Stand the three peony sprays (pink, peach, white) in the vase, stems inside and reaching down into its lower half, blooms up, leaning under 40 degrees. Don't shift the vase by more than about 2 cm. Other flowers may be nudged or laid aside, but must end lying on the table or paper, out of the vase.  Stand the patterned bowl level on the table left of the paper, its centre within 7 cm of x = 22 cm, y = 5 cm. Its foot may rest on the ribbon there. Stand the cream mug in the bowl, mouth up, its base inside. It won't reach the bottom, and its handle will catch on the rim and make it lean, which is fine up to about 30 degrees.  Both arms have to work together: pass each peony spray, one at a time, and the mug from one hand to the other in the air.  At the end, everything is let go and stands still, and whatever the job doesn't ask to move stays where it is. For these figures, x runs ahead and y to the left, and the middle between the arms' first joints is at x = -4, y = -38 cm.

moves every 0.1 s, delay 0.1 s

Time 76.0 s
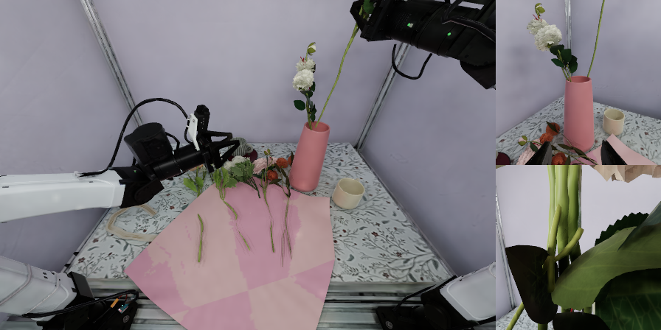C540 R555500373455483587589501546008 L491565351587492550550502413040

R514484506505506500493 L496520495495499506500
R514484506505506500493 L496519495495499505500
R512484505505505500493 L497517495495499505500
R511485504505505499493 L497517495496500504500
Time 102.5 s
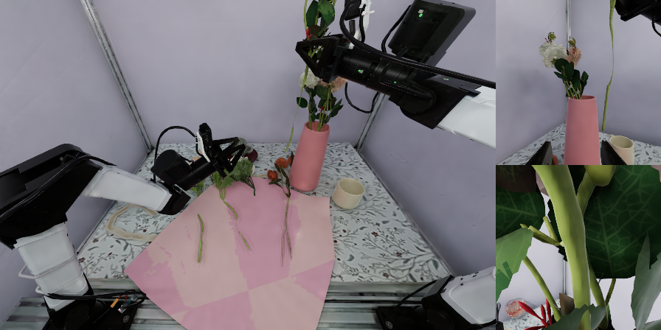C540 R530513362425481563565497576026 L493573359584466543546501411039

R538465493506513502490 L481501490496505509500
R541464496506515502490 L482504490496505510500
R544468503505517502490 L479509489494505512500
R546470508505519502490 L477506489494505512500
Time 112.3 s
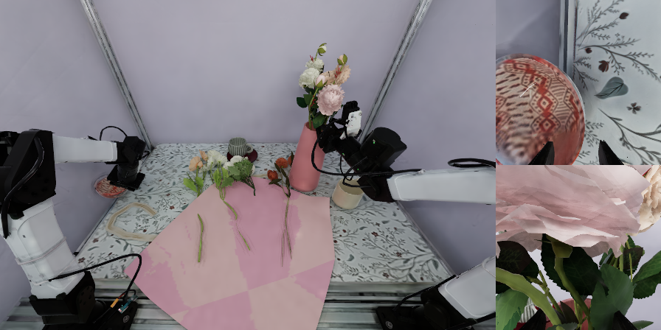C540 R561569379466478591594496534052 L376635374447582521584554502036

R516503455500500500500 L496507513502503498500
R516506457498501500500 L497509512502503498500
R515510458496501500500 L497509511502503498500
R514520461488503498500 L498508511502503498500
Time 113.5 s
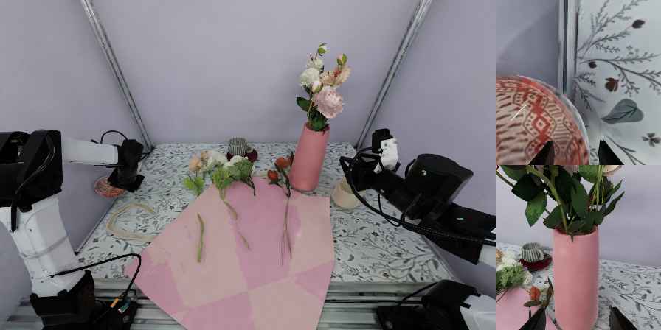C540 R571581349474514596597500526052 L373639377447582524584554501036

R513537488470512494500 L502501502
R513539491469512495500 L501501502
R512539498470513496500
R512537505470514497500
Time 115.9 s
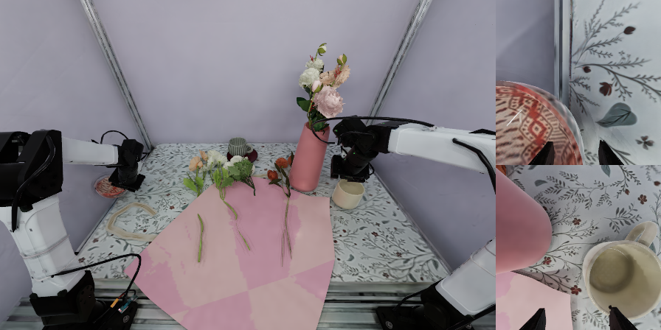C540 R579614363510591539597500474052 L373640378449582525585553500036

R502502499
R502501499
R502501500
R502502499
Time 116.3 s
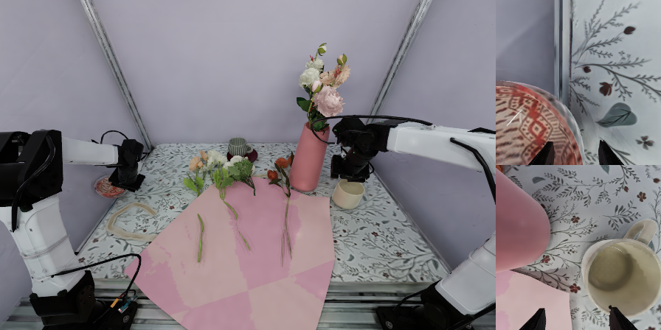C540 R580614363511592537597499474052 L373640378449582525585553500036

R502501499
hold
hold
hold
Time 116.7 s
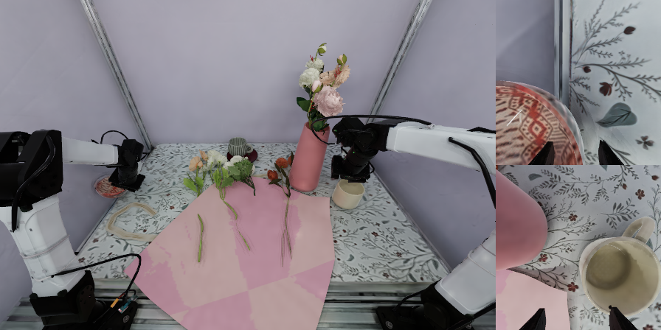C540 R580614362511592536597499474052 L373640378449582525585553500036

hold
L500500499500500500464
L500500499500500500464
L500500499500500500480
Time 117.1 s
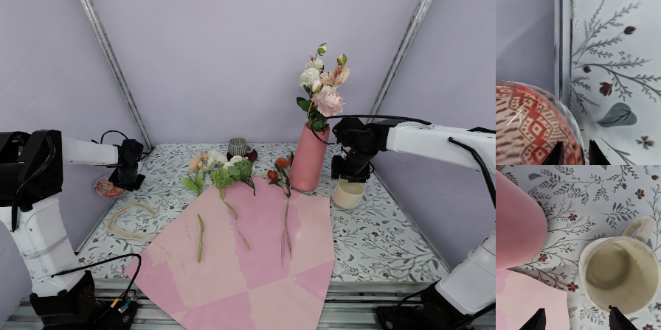C540 R580614362511592536597499474052 L374640378449583524585552500007

L500499500500500500494
L500498500500500500494
L499499500500500500494
hold
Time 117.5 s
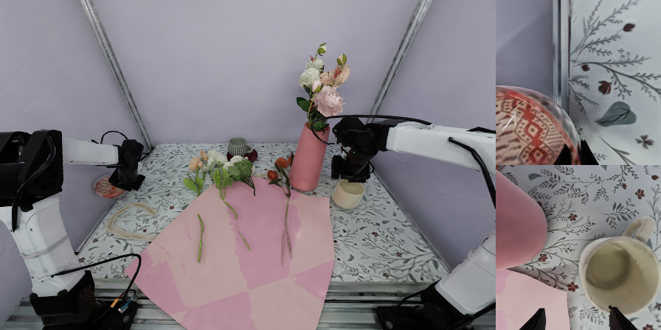C540 R580614362511592536597499474052 L374640377449583524585552500007

hold
hold
L500498501
L500498501
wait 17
R502509504500502500500 L505488499
R505517508500504500500 L510478496
R507523511500505500500 L519470488501500498494
R508529510499505500500 L527465480502500496494
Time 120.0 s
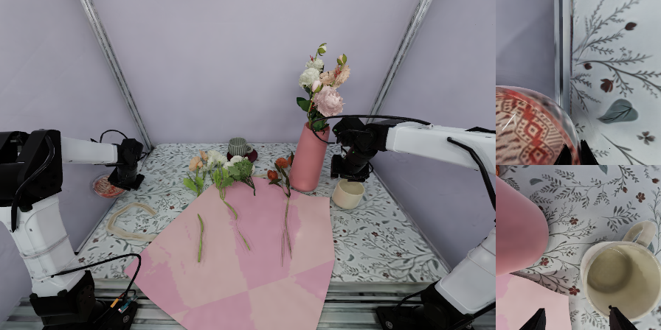C540 R581617366511592538596500471052 L374635376449583524585552500007

R507528506499504499500 L529470478502500495494
R506527503498503499500 L534482471501499492494
R506526503 L535498462498499489494
R506523502 L532509460496499490494
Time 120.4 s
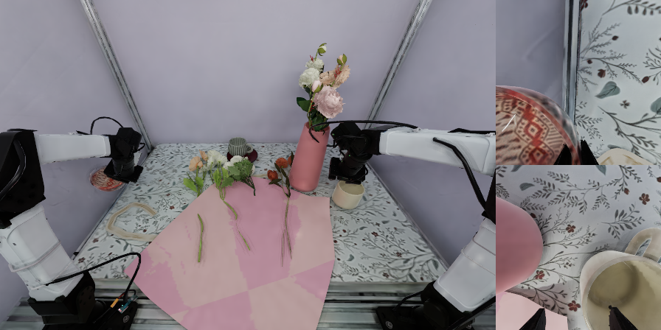C540 R582622368512592538595501469052 L382625372454584529588547502007

R506524501 L534513457495499488494
R505524501 L536511458497499487494
R503521499 L529511466497499489494
R504521498 L530511464497499489494
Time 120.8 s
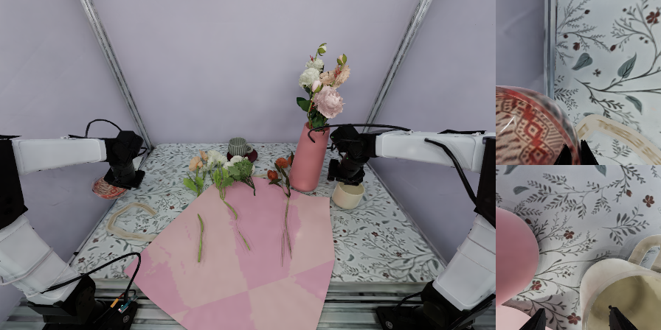C540 R583625370512592538595501468052 L390625363461588529592540502007

R504521497 L531511464498498489494
R504518497 L534515460497499488494
R503516495497500499500 L535515458497499487494
R502513494497499499500 L531517462497499488494
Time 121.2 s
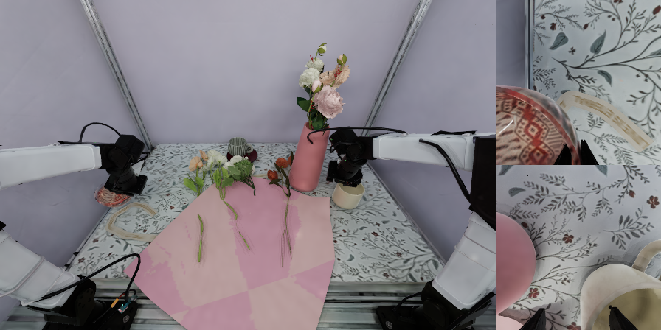C540 R583628372512591539594501467052 L399624355471590531595530502007

R502512493497499499500 L528520464496498489494
R502512492497499498500 L520520471495498492494
R502512492496499498500 L517523476495498494494
R502510492496499498500 L513525479496499495494
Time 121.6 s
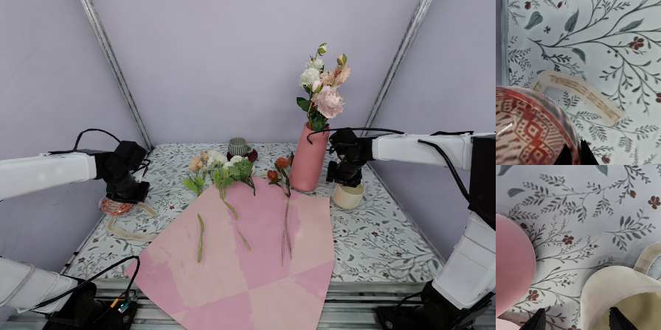C540 R583629371513592538594501467052 L403626350476592531597524503007

R501506496 L511525480496499496494
R501503496 L510524484497500497494
R501502497 L508520490498499497494
R501501497 L508520492
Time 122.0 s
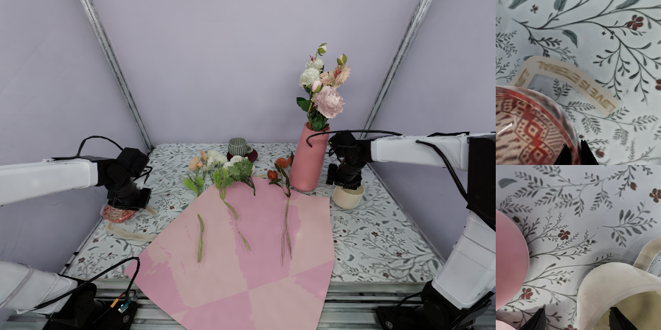C540 R584630370513592537595500467052 L405630346477593530597523503007

L507519491
L507521490
L507522489
L507522489497500499494
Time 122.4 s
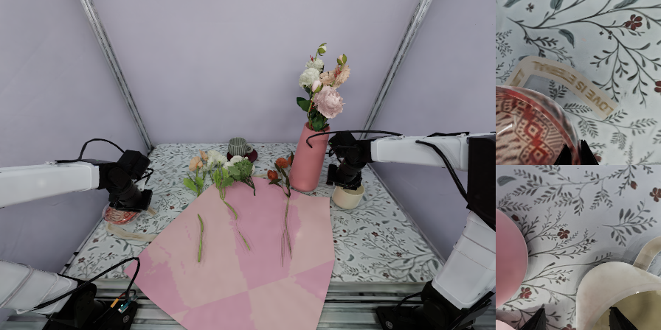C540 R584630370513592536595499468052 L405632346478593530597522504007

L506520490497500499494
L505517491497500499494
L504516491497500499494
L504516490496500499494
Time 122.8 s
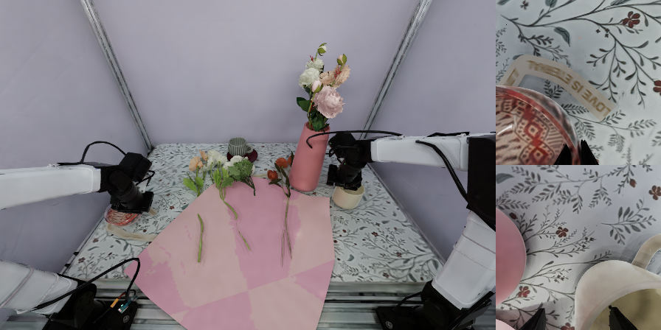C540 R584630369513592536595499468052 L406633346478592531598522504007

L503516489496500499494
L503515489496500499494
L503514490496500499494
L503509494
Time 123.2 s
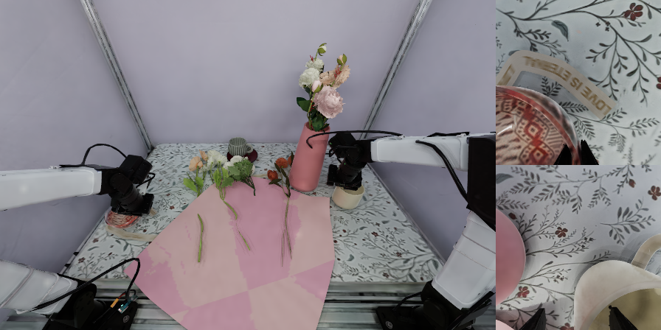C540 R584630370514592536595499468052 L406636344478593529598522504007

L503505499
L501502500
hold
hold
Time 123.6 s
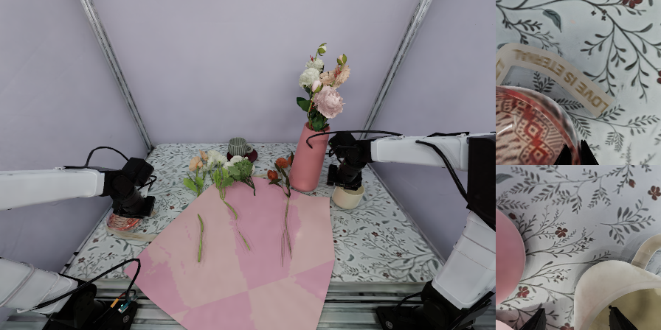C540 R584630370514592536595499468052 L407637344479594528598521504007

hold
R499500501501500501460 L500500499500500501532
R499500501501500501460 L500500499500500501532
R499500501501500501460 L500500499500500501527
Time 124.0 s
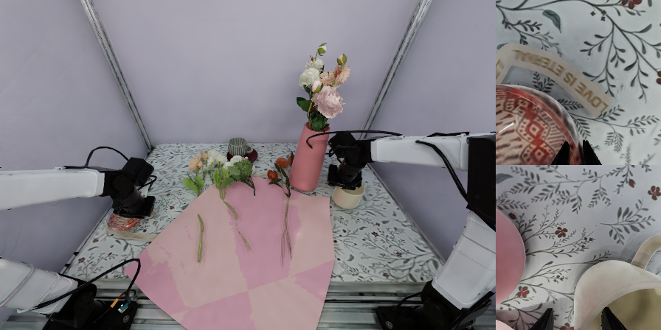C540 R584631369514592536595498468014 L407637344479594529598521503037

R498499501501500501485
R498499501501500501489 L498500499
R499499501501500501489 L498500499
R499499501501500501489
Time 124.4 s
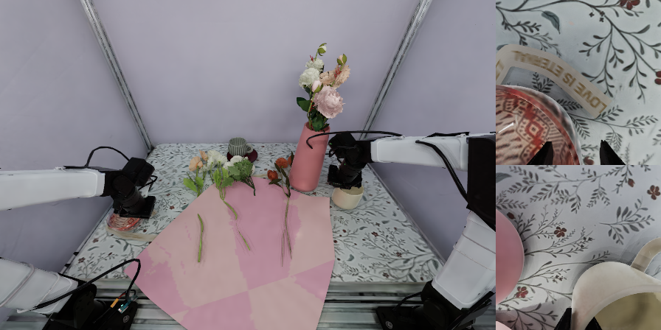C540 R584631369514592536595498468011 L407637344479593529598521503038

hold
R498499501
R499499501
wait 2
R499499501
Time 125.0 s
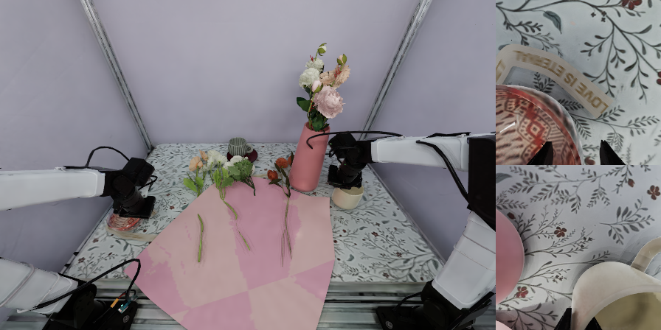C540 R584631369514592536595499468011 L407637344478593529598522504038

R498499501
R499499501
R499499501
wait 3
R499499501
hold
hold
R499489497500498500490 L502489496
R499478493500495500490 L505478492
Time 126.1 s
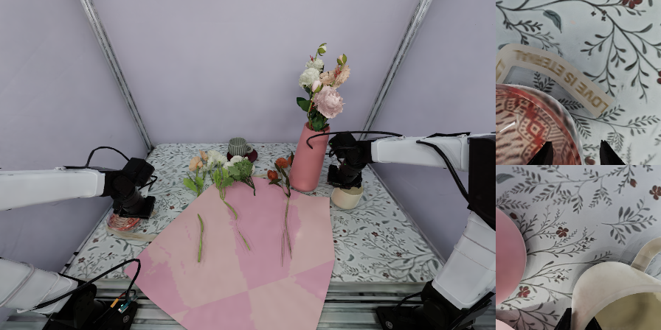C540 R584631369513592536595499468011 L407637343478593528598522503038

R496464484500488500490 L513459490501504498500
R494449477500482498490 L521441492503509496500
R490448471501477497490 L527440500506515493500
R487455468501473497490 L530449503506520491500
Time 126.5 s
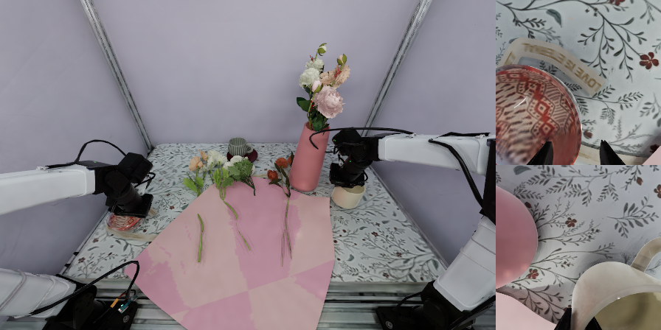C540 R581620364505592538598503482011 L411622341483593534598519498038

R482470467501471497490 L530465502503525491500
R479482465499470496490 L532472504502528491500
R479489464498470496490 L535469509505531489500
R478488467499470496490 L537466512507532488500
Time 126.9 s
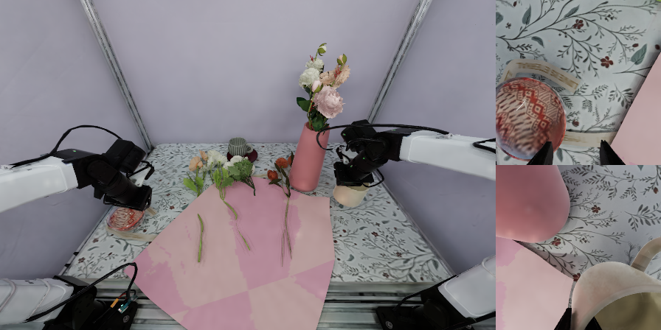C540 R576616355496592538600503505011 L417617341495593536597513480038

R478485469501470497490 L538463513509532487500
R478484469502470497490 L538462513509532487500
R478484468502469498490 L539462513509532487500
R478485468501470498490 L538461513510532487500
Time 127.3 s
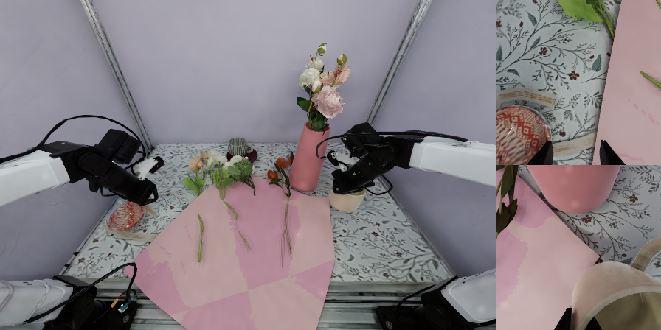C540 R568613346485592536595503532011 L425610343514591539589506455038

R478486468501470498490 L539463512509532486500
R478486469501470497490 L540467511509532486500
R476486471501470498490 L544472509507532486500
R475486474501470498490 L548474508507532485500
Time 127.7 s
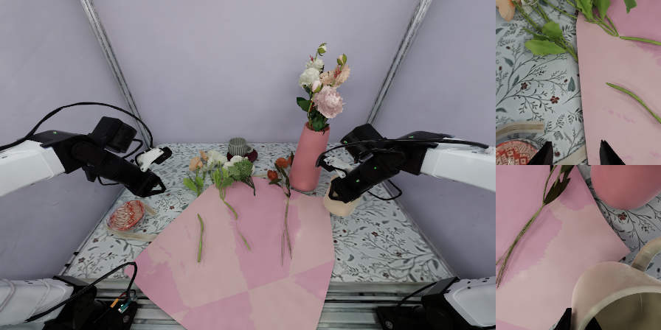C540 R561610338476592530582502557011 L434603345533587538575500434038

R472485480501470499490 L553476508508532484500
R468481485502470499490 L557476507508532482500
R464477491503469500490 L561476506509532481500
R461476496504469501490 L563475507510532480500
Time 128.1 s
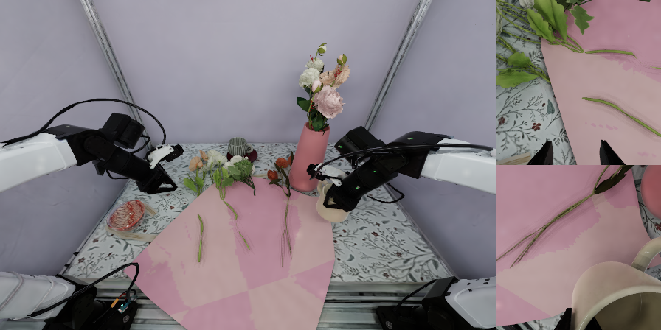C540 R554608331470593522564503577011 L445602345550582527557493418038

R460478497503469501490 L563473508510532479500
R462480495502470500490 L563472508510532479500
R461480494502470500490 L562472508510532479500
R461480494502469501490 L561472505510531479500
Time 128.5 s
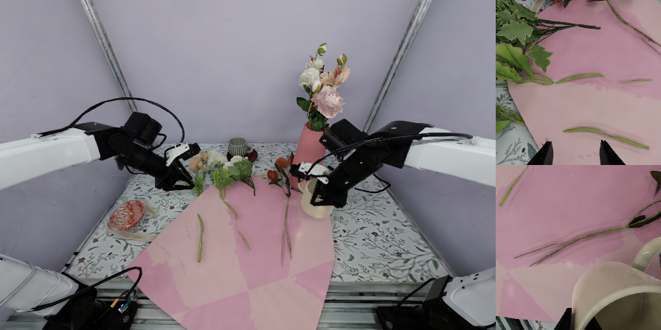C540 R541604330465593513537502593011 L462600347567574513531489406038

R462482495501469501490 L558472503510530479500
R463483496501469501490 L556473502509529479500
R464485497501470501490 L552473502509528479500
R466487497500471501490 L548474501508526480500
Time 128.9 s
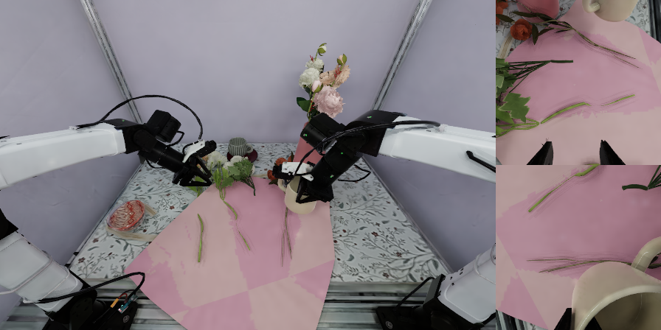C540 R530602331463593503512501599011 L475599349576565499508489401038

R476488496500478502490 L536476499507520483500
R480489496500480502490 L532476498507518485500
R483490495500482502490 L528476497506516485500
R483489496500483501490 L527477499505515486500
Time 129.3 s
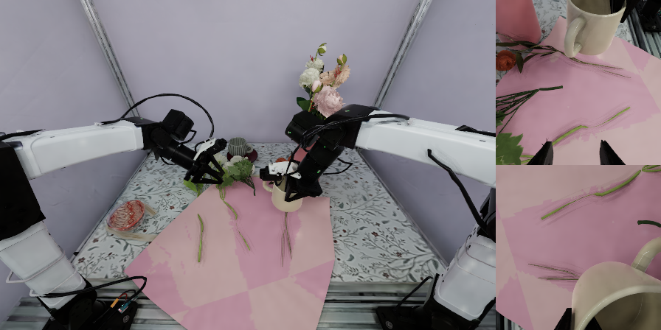C540 R525602331463593497495501600011 L482597349580559491495493400038

R481489496500484502490 L525481497504515487500
R484490495499486502490 L522483497503513488500
R486490494499488502490 L521483496503513489500
R488490495499489502490 L518483495502511490500
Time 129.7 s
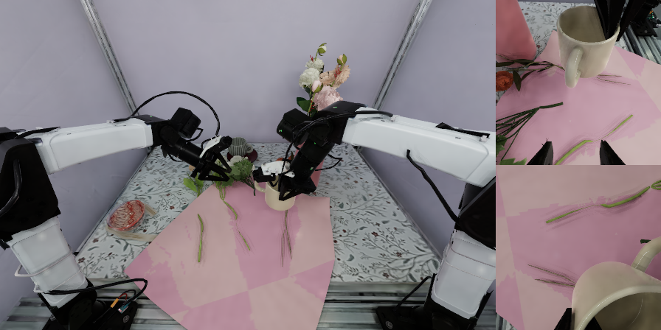C540 R521602332463593493485501599011 L486596350582556486487495401038

R488490495499490502490 L518482495502511490500
R487490495498489502490 L517483494501511490500
R488490495498490502490 L517483494501511490500
R490491494498492502490 L515485494501509491500
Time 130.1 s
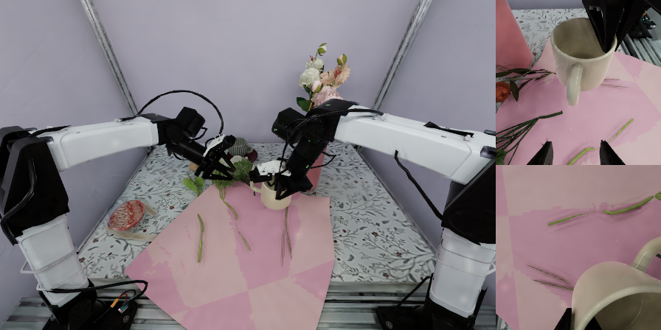C540 R519601332464593491479501598011 L489595350583554483482496402038

R494491493498494502490 L511485494501508492500
R496491492498495502490 L509485494500507492500
R496490493499496502490 L509485495500506492500
R495490494499497503490 L509485496500506492500
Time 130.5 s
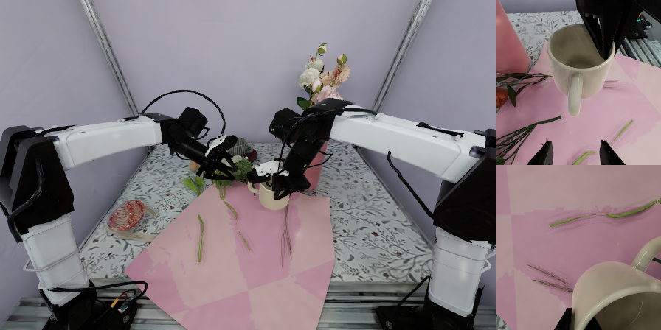C540 R518601332464593489476502597011 L490595349583553482480497402038

R495491495499497503490 L508486496500506492500
R496495496 L508487497500505493500
R499498498 L505491496500504495500
L503495496500502497500
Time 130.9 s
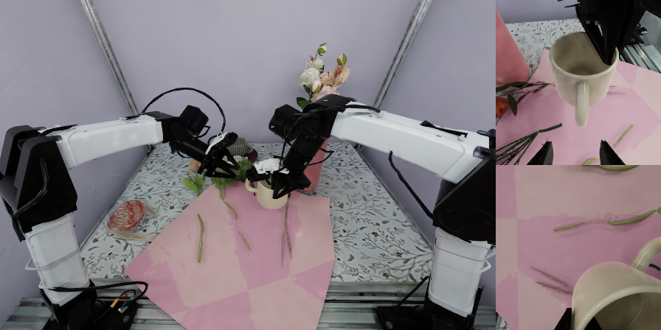C540 R517599330462592488473502596011 L492592349585548478476498403038

L501498498
hold
hold
hold
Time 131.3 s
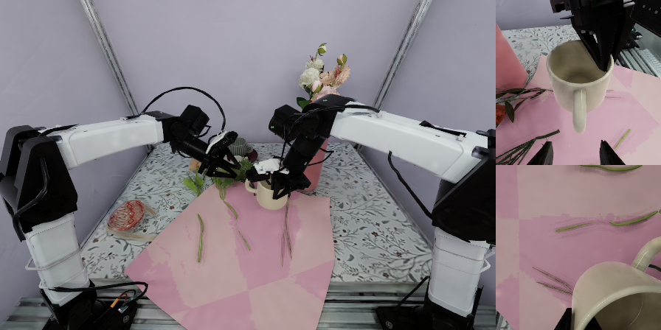C540 R517599330462592487473502596011 L492592348585547477475498403038

hold
L507505499
L514509497
L519514495
L520520495
